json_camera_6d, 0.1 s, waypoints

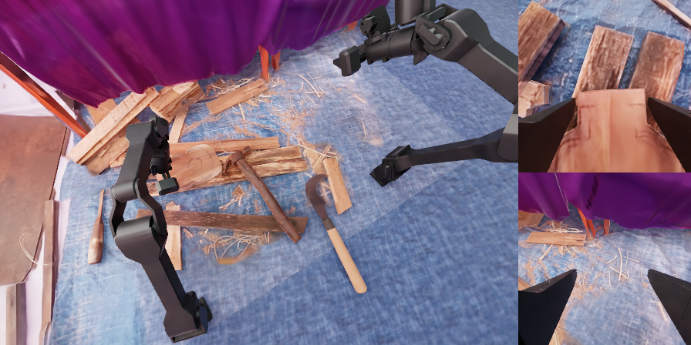R 266 -353 563, -42 -35 84, 82 -54 18, 86. L -350 22 675, -35 53 78, -48 -81 34, 85. Camera 666, 0 -36 -93
{"right": {"position": [0.266, -0.353, 0.563], "rotation": [-0.387, -0.768, -0.511, 0.823, -0.537, 0.184], "gripper": 0.086}, "left": {"position": [-0.350, 0.022, 0.675], "rotation": [-0.807, 0.255, -0.533, -0.478, -0.812, 0.335], "gripper": 0.085}}

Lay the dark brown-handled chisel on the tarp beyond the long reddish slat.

{"right": {"position": [0.266, -0.353, 0.563], "rotation": [-0.387, -0.767, -0.511, 0.822, -0.538, 0.185], "gripper": 0.086}, "left": {"position": [-0.349, 0.017, 0.663], "rotation": [-0.807, 0.251, -0.535, -0.476, -0.812, 0.338], "gripper": 0.086}}
